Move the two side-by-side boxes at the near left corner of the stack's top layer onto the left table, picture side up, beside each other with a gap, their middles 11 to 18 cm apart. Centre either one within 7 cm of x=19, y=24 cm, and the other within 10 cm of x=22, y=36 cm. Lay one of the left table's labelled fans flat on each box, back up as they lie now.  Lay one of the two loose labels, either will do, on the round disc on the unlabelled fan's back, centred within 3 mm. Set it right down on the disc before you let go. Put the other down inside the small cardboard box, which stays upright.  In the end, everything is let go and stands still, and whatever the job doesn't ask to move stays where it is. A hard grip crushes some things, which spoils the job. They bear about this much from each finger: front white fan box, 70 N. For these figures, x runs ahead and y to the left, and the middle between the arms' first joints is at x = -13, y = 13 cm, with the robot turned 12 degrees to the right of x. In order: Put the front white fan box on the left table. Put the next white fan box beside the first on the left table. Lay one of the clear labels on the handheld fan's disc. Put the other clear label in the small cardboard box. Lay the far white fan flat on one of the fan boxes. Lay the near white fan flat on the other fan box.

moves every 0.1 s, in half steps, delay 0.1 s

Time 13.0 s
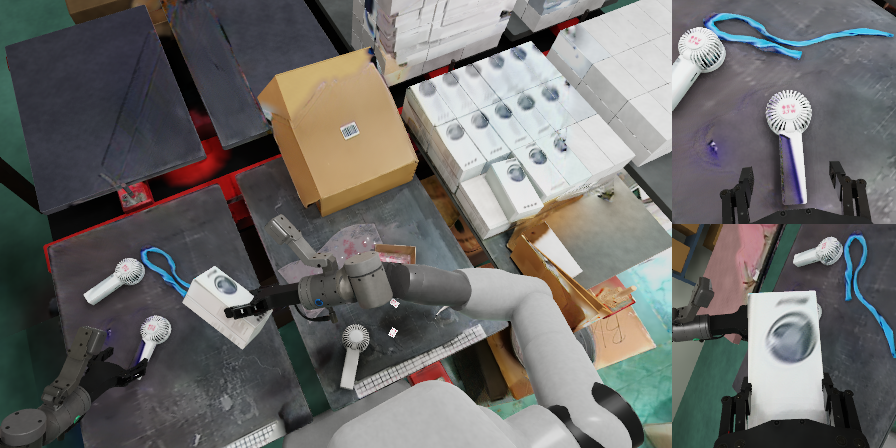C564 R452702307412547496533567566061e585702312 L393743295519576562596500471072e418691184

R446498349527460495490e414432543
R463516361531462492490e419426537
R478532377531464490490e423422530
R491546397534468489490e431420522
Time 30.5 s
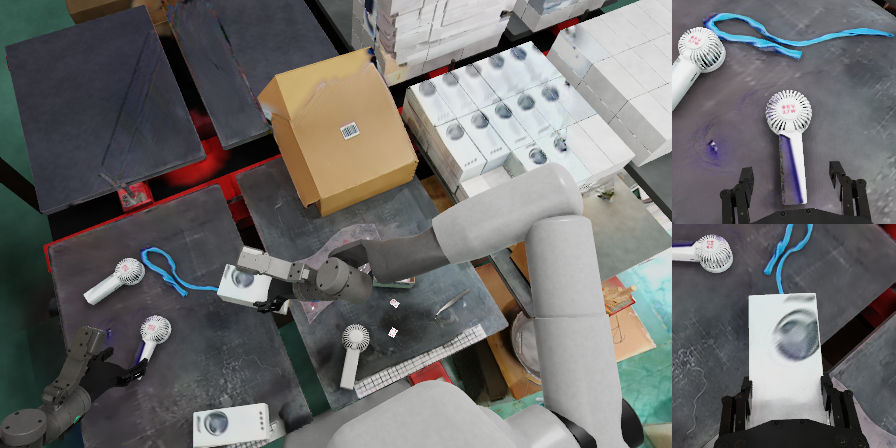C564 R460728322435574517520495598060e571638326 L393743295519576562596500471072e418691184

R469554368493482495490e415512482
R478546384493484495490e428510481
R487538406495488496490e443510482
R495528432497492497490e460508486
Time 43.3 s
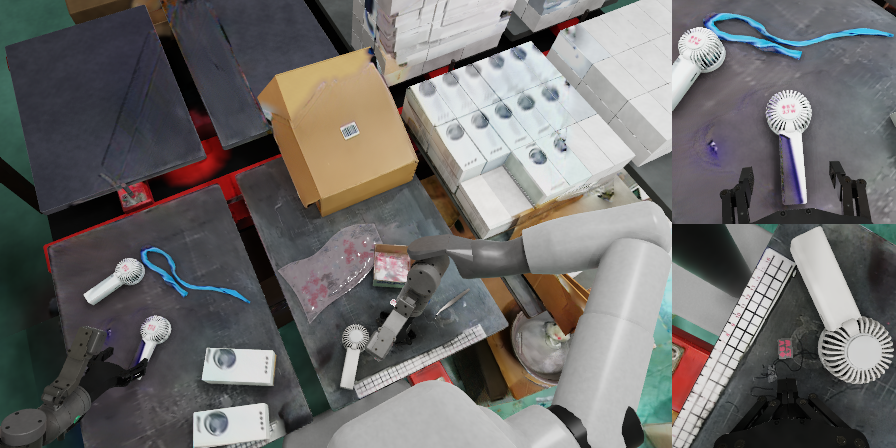C564 R528757302476591465418501558000e612655321 L393743295519576562596500471072e418691184

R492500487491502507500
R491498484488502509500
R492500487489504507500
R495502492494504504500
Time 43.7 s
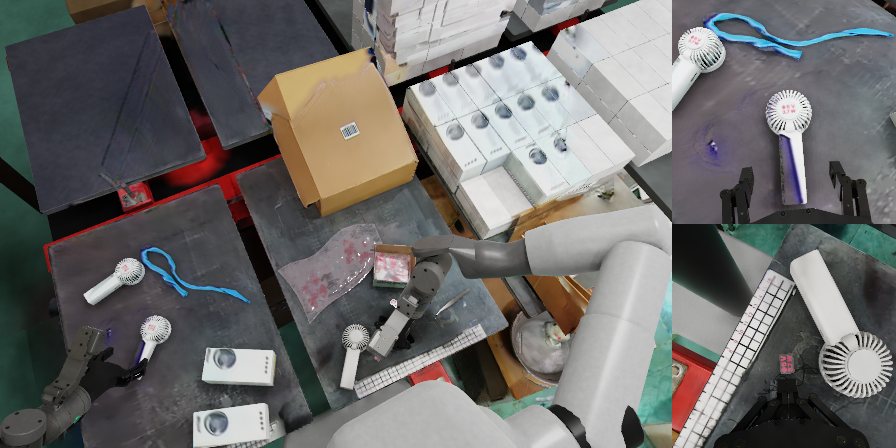C564 R526757299471586459419500559000e614656321 L393743295519576562596500471072e418691184

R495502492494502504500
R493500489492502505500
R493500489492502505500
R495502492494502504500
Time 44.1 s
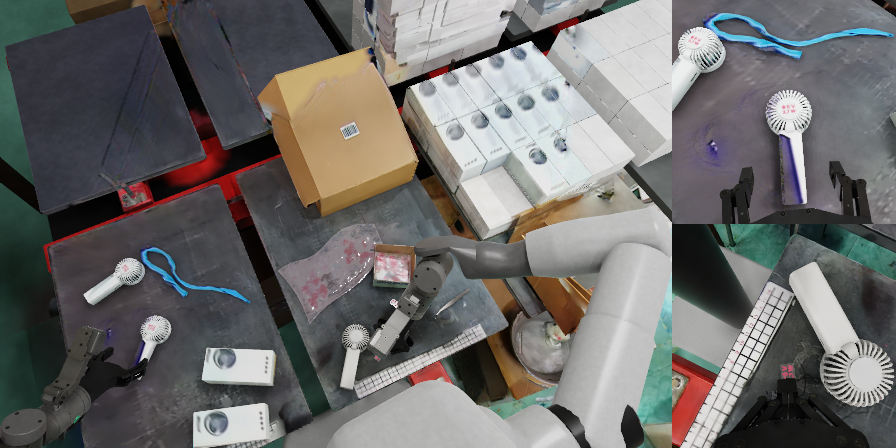C564 R525757297467583455420500560000e614658320 L393743295519576562596500471072e418691184

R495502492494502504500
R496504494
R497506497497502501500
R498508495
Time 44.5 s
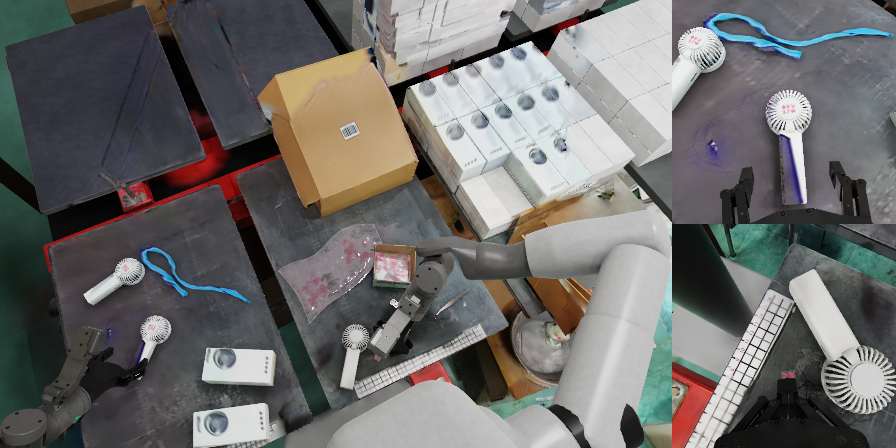C564 R524757296465581453421500561000e614659320 L393743295519576562596500471072e418691184

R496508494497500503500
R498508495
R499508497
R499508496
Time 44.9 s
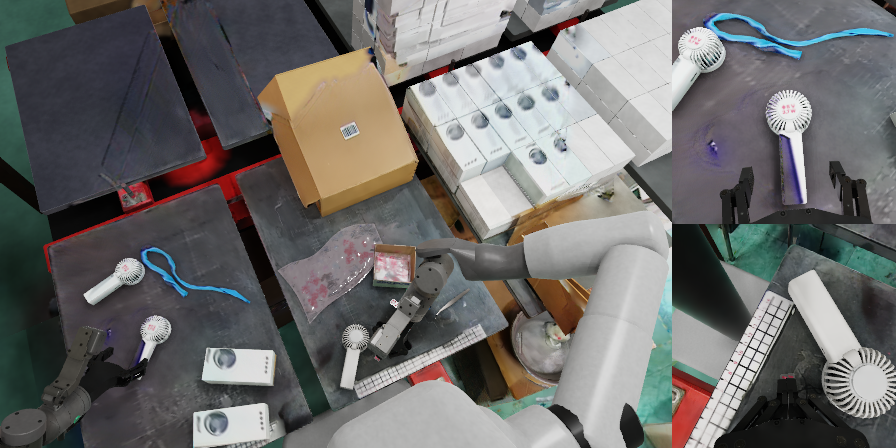C564 R524759295463580452421500561000e614660320 L393743295519576562596500471072e418691184

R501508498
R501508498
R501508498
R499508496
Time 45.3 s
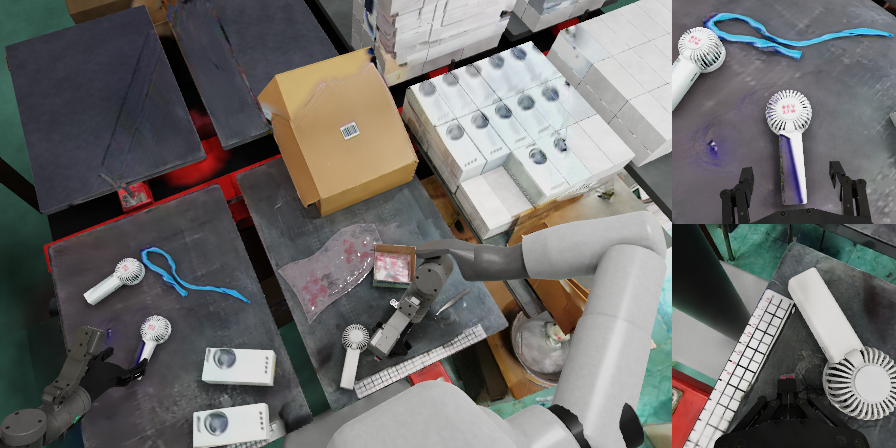C564 R524760295463580452421500561000e614660321 L393743295519576562596500471072e418691184

R499506497
R501504498
R501504498
R503504499
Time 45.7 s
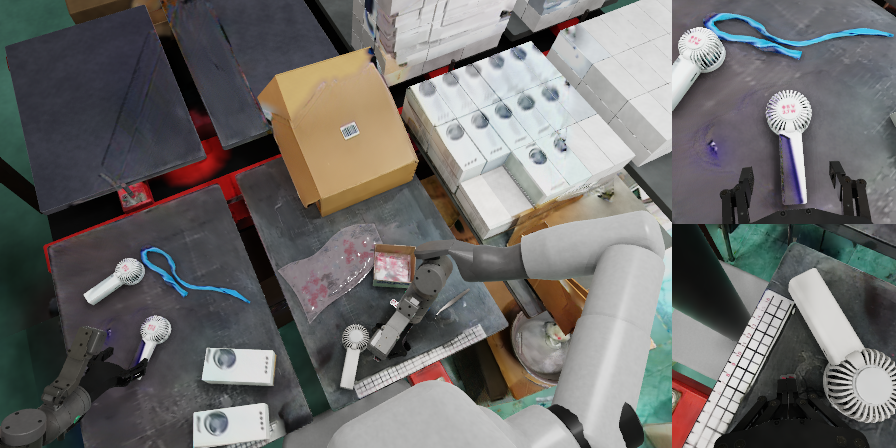C564 R524760295463580452421500561000e613660321 L393743295519576562596500471072e418691184

R503504499
R503504499
R503504499
R501504498
R501504498
R503504499
R503504499
R503504499
R503504499
R503502499
R503500499
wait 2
R508500501
R514502503
R518502504
R519500505
R519500505
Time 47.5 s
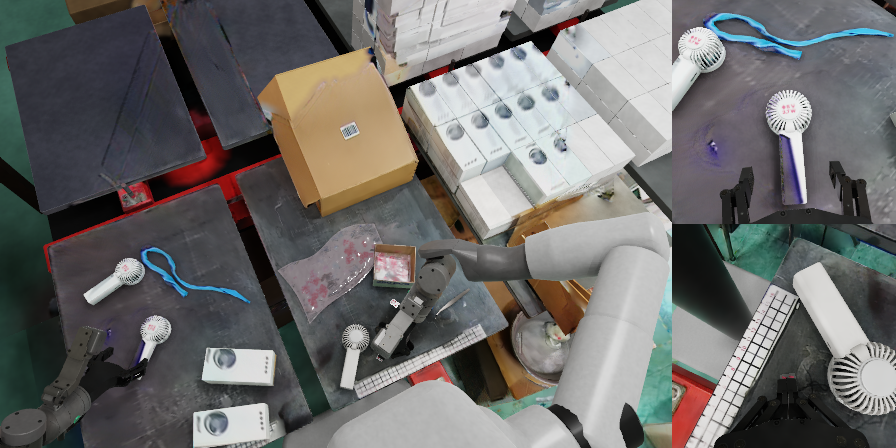C564 R526760296463580452421500561000e615660320 L393743295519576562596500471072e418691184

R518502504
R510502502
R504500499
R503488499
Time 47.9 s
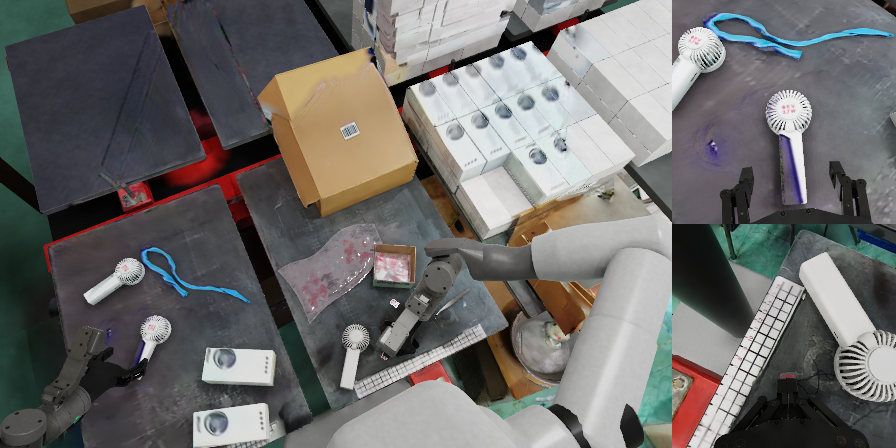C564 R528760296463580452421500561000e617660319 L393743295519576562596500471072e418691184

R503478499
R498474499
R501474504
R503470510
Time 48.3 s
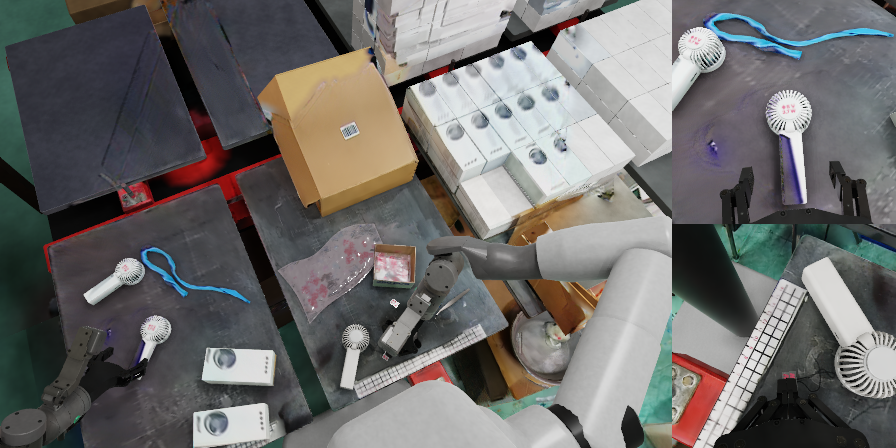C564 R529757296464580452421501561000e619658318 L393743295519576562596500471072e418691184

R502468511
R502468511
R501474509
R504478512499502502522
